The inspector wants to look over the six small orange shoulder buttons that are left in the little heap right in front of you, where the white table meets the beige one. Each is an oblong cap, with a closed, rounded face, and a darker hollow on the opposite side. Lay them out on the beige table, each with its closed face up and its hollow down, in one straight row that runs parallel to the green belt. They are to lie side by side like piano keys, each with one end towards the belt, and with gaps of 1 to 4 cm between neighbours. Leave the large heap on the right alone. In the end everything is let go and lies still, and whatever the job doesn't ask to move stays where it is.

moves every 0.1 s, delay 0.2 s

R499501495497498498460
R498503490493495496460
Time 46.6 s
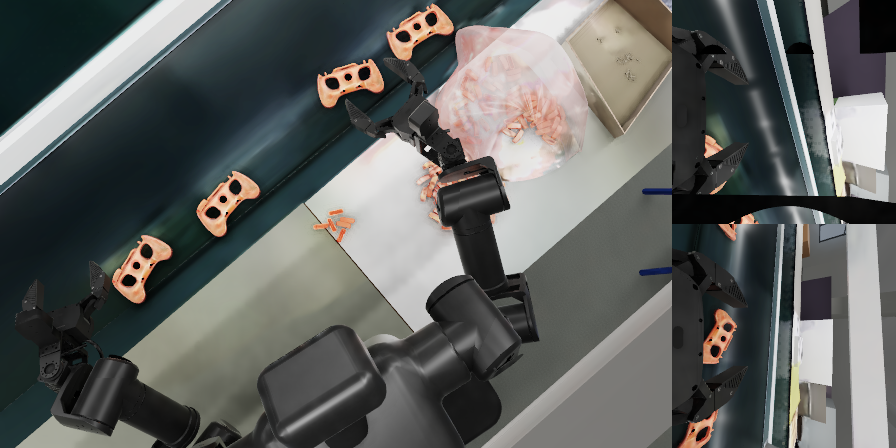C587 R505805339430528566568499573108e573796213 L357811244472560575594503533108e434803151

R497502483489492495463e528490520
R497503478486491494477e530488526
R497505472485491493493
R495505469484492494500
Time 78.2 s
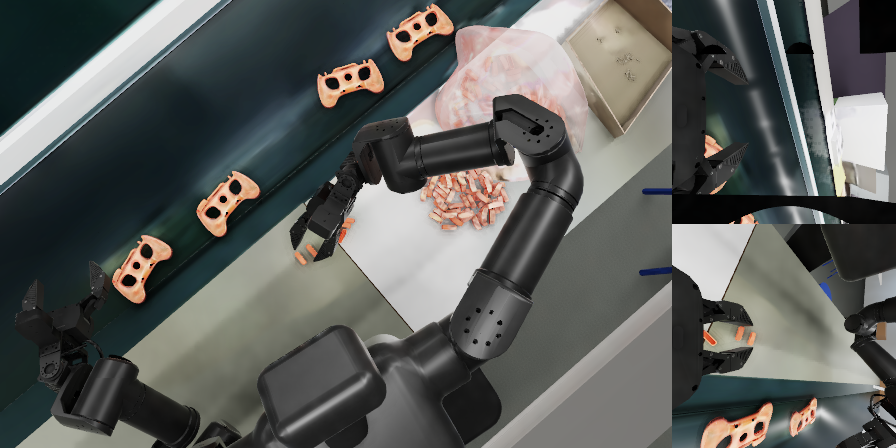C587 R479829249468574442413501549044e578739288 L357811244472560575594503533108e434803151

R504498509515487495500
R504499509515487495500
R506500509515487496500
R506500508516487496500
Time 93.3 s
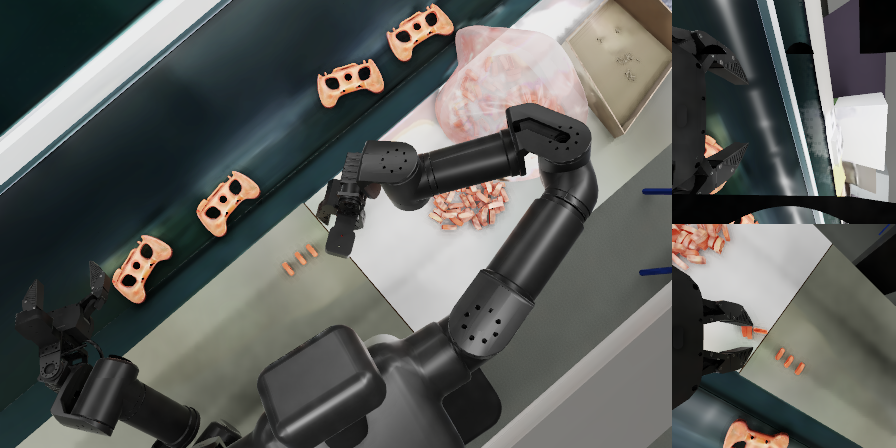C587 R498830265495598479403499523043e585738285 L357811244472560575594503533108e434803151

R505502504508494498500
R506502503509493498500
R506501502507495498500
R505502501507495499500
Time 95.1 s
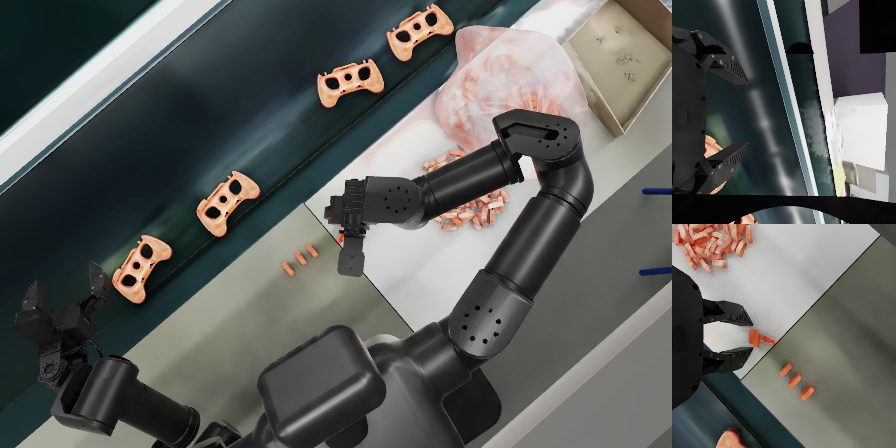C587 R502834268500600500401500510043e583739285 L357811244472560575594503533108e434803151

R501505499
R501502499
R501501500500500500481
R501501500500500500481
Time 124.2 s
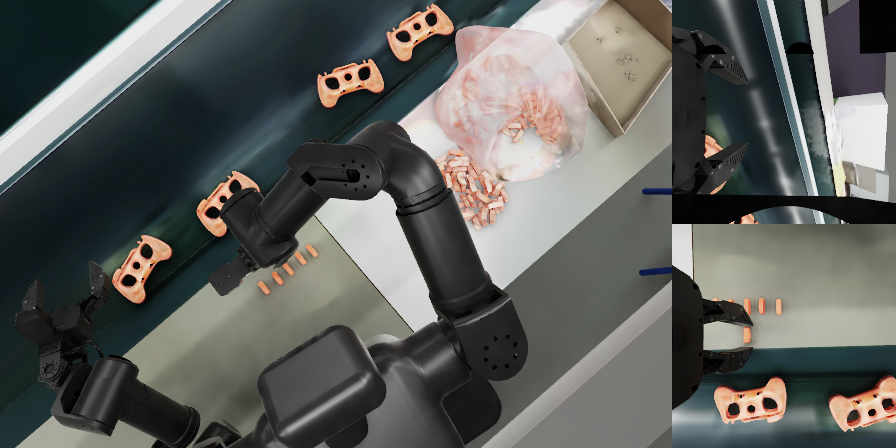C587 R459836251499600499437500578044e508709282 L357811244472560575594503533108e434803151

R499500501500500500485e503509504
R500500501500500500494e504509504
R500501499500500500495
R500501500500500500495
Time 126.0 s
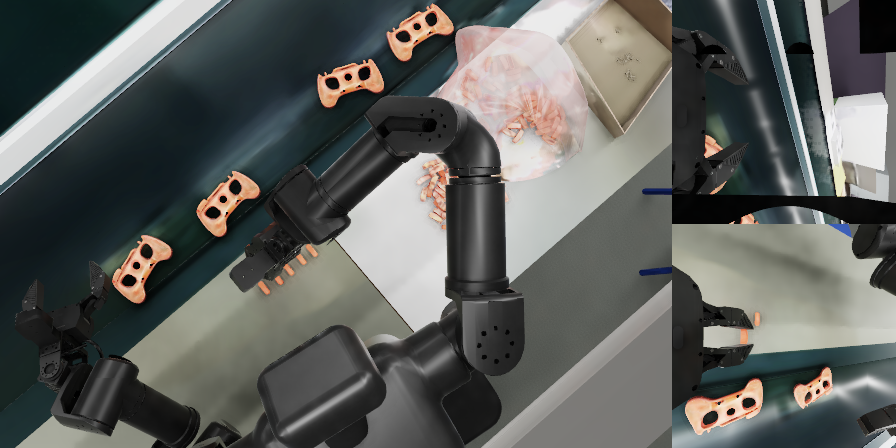C587 R452828239461587469436499577030e539724295 L357811244472560575594503533108e434803151

R498501479487500513500
R497502480487501513500e530535496
R498503481487501513500e527537493
R497502482487501513500
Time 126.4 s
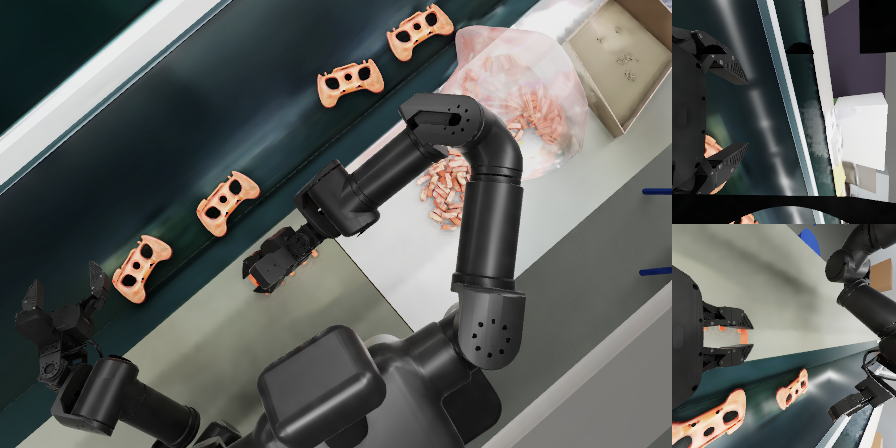C587 R450827232447572456435499576030e550733295 L357811244472560575594503533108e434803151

R497503483487500513500
R500505491492500507500
R501510494494501505500
R497506494493500508500
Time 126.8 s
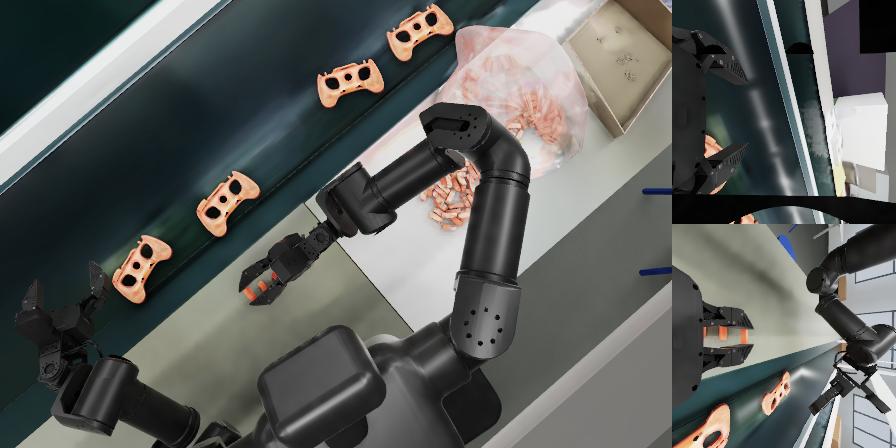C587 R448828225435552445436501577030e557747292 L357811244472560575594503533108e434803151

R500510493493500508500
R500508496496500505500e503518492
R500507497496500504500
R498505499495500505500
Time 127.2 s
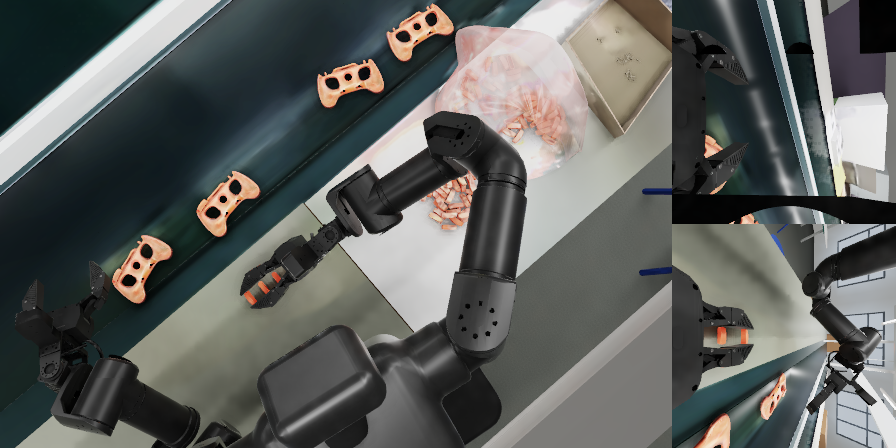C587 R448829223430541441436500577030e558754289 L357811244472560575594503533108e434803151

R499508498495500505500
R499507499497500503500
R500507499
R499503500500500500515
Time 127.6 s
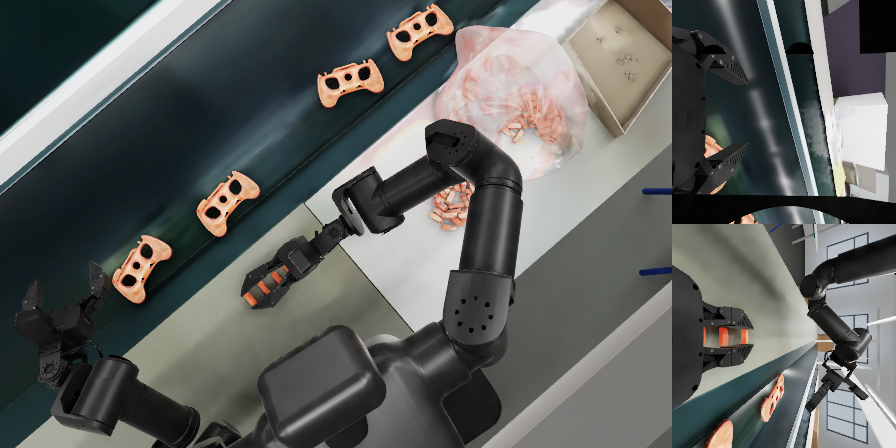C587 R448832222428533439436501577030e558760287 L357811244472560575594503533108e434803151

R499500500500500500515
R499499500500500500512
R499499500501500500505
hold
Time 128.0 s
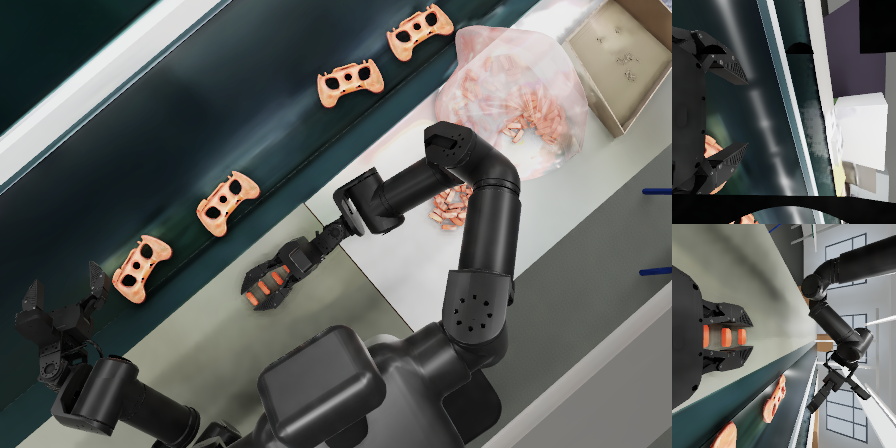C587 R448833222428533439436501577042e557761286 L357811244472560575594503533108e434803151

R499499501
hold
hold
R501496502501500499500
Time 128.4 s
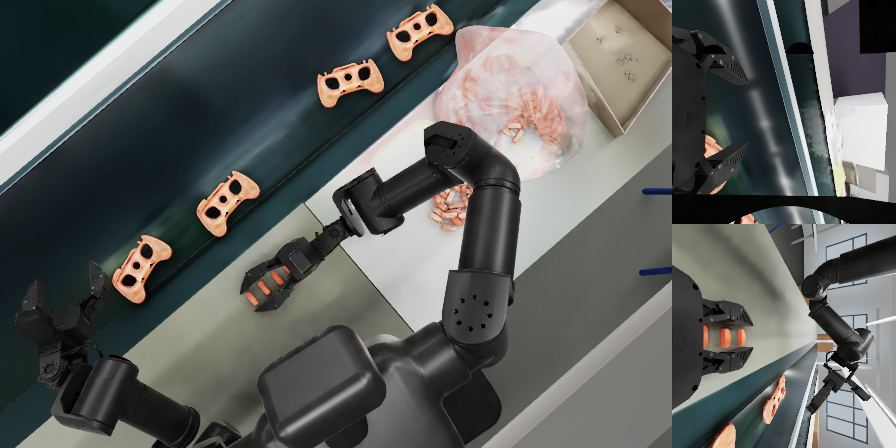C587 R448833222428533439436501576044e558760286 L357811244472560575594503533108e434803151

R503492503503500497500
R509487508505500494500
R515485513506500492500
R521483519507500493500
R525482521507500493500
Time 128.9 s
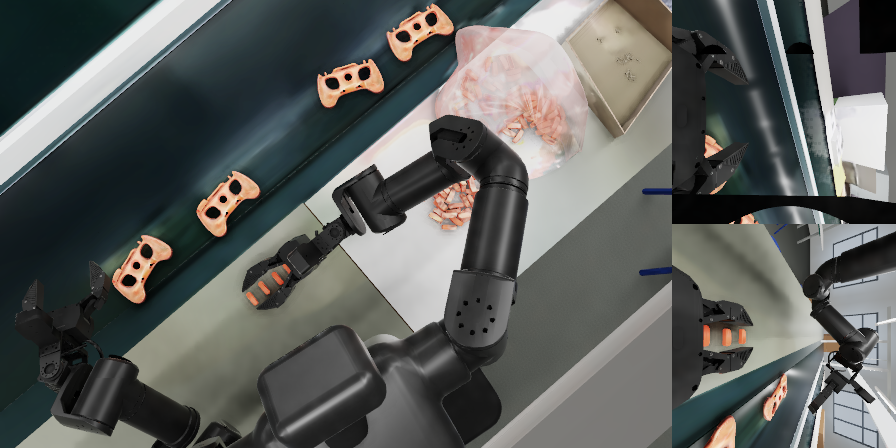C587 R451829225431542442436501577044e562753289 L357811244472560575594503533108e434803151

R519487517504500495500
R519488517504500495500e527483495
R525491520506500493500e532483492
R517489517505501496500
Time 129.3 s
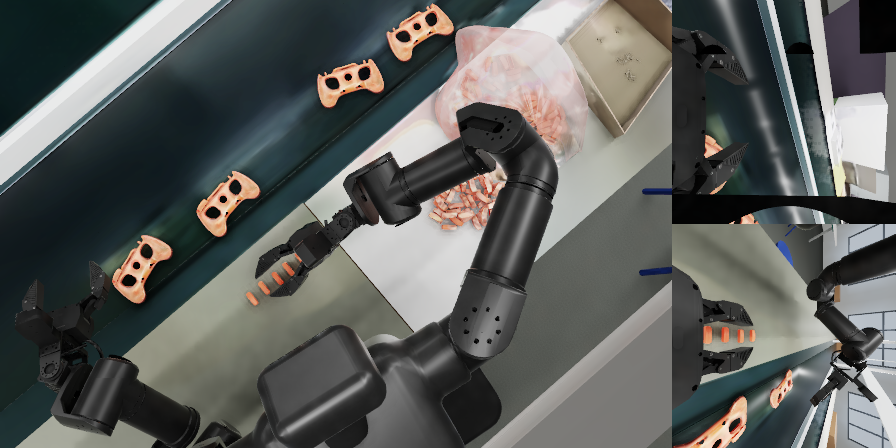C587 R460825232436553445435501576044e572743289 L357811244472560575594503533108e434803151

R513489514504500496500
R516492513504500495500
R514491514505500495500
R512492510505500495500
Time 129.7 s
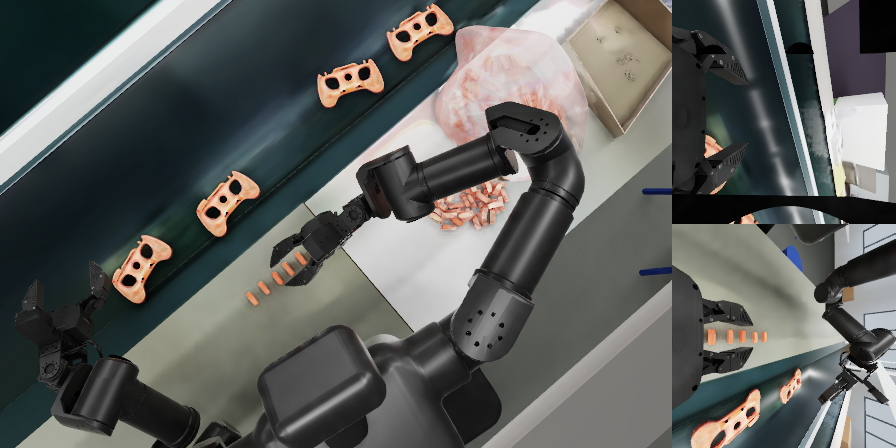C587 R467821239440561449436501577044e581737287 L357811244472560575594503533108e434803151

R509492507504500496500
R506493506503500496500
R505495505503500497500
R503495503
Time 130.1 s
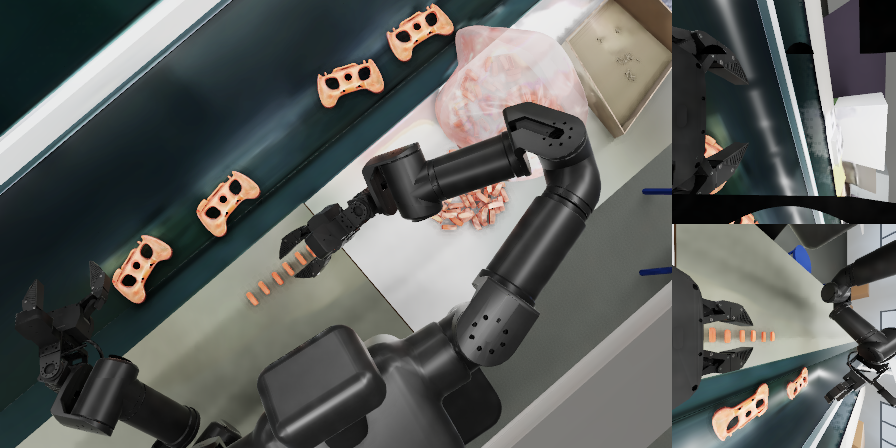C587 R471819242444568452436500577044e585734285 L357811244472560575594503533108e434803151

R505494503502500497500
R506492505504500495500
R502492503503500497500
R499495500
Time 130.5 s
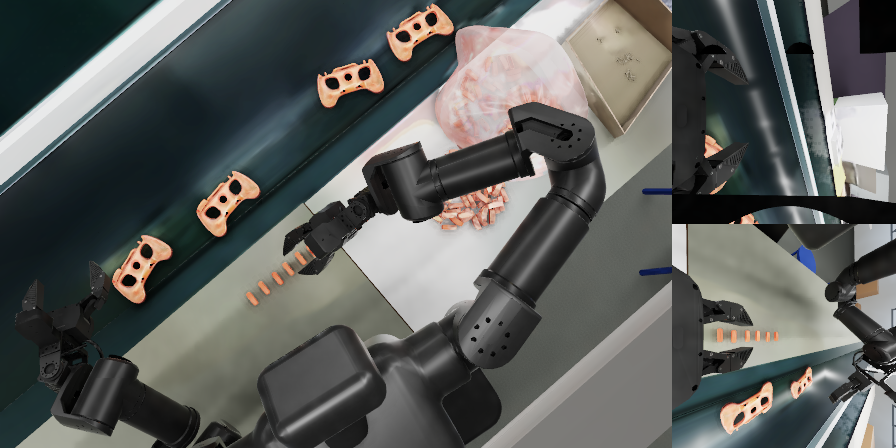C587 R474817244448573456436501577044e586732285 L357811244472560575594503533108e434803151

hold
hold
hold
hold
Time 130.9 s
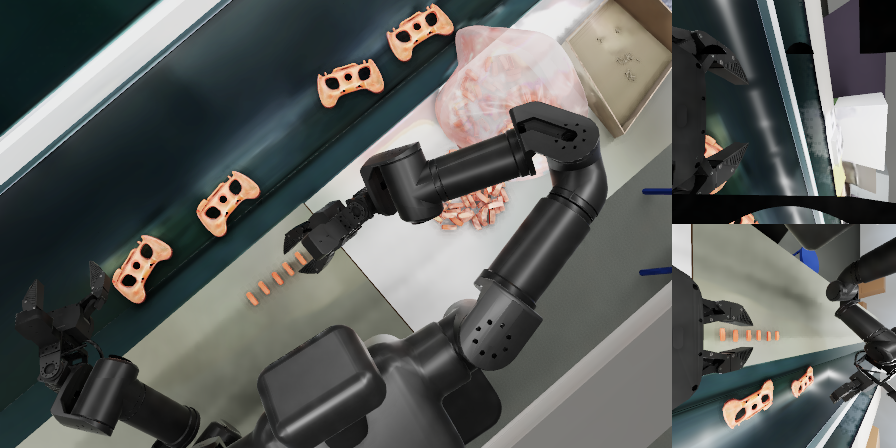C587 R474816244448574457436500577044e586731285 L357811244472560575594503533108e434803151

hold
hold
hold
hold
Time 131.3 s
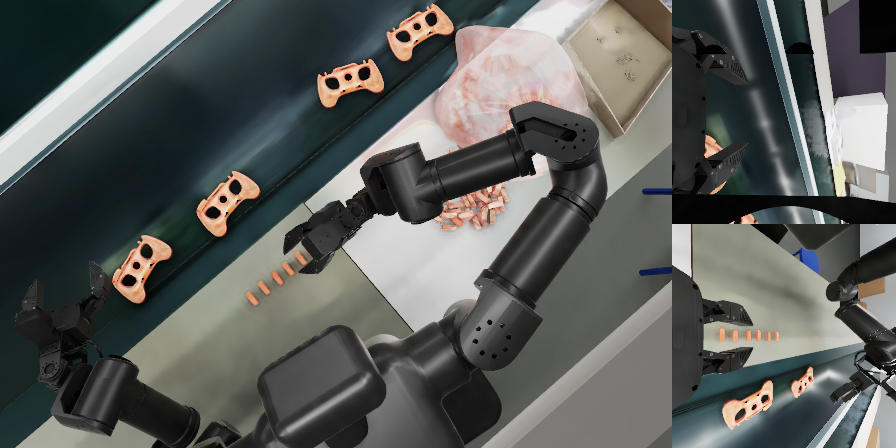C587 R474816244448574456436500577044e586731285 L357811244472560575594503533108e434803151

hold
hold
hold
hold
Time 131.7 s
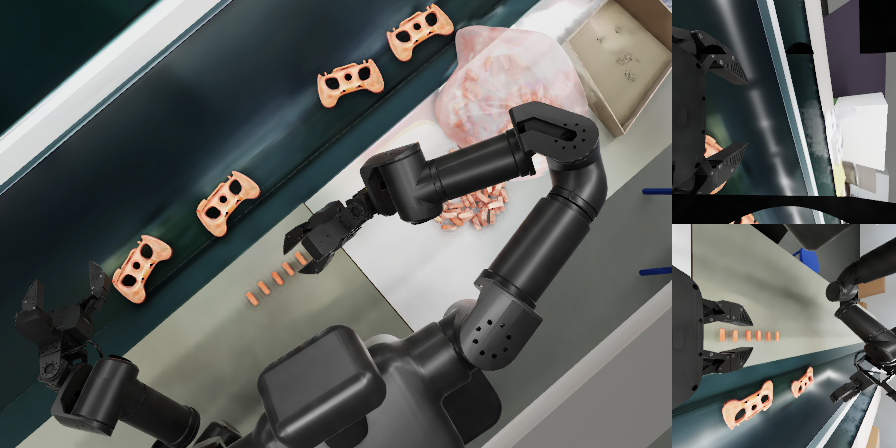C587 R474816244448574456436500577044e586731285 L357811244472560575594503533108e434803151

hold
hold
hold
hold
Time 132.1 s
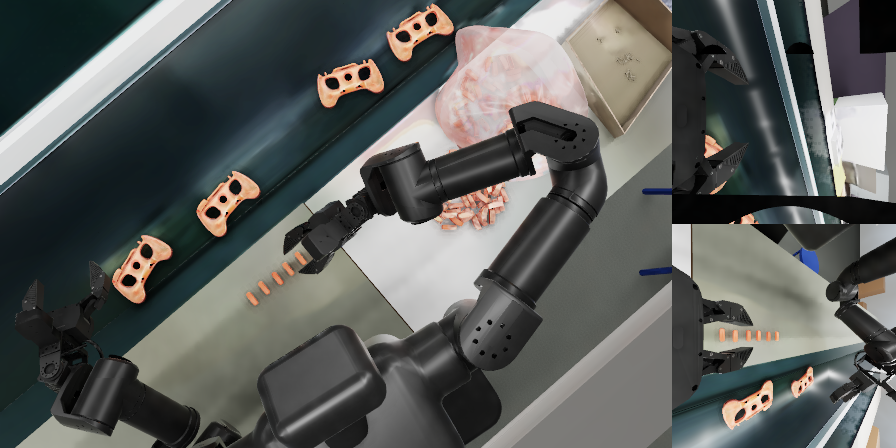C587 R474816244448574456436500577044e586731285 L357811244472560575594503533108e434803151

done
